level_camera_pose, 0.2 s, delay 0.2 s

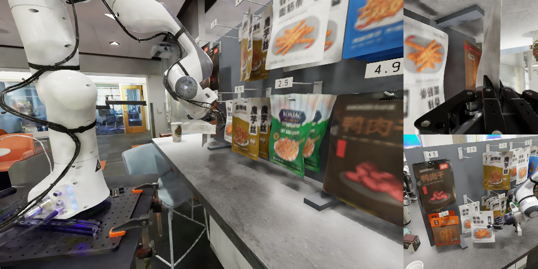R 11 88 811, 16 40 90, -98 -3 19, 7. Camera 291, -1 19 98, 100 3 0
R503522453516540590402497519007

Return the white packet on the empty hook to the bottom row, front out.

R510522457518538591402500519007
